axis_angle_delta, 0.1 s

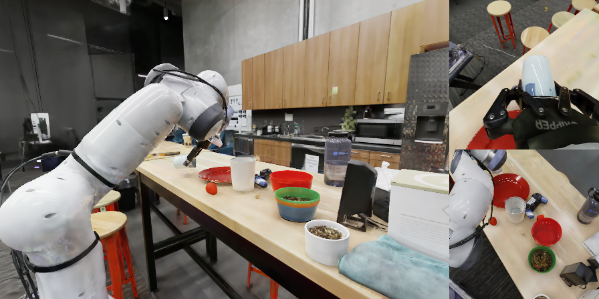R 617 214 62, -27 57 -77, 91 42 -1, 73. Camera -183 -482 289, 85 51 -16, 51 -86 -4

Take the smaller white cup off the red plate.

position: 0.4 0.4 -2.8; rotation: 0.87 0.36 -0.33 6.1; gripper: 3.4
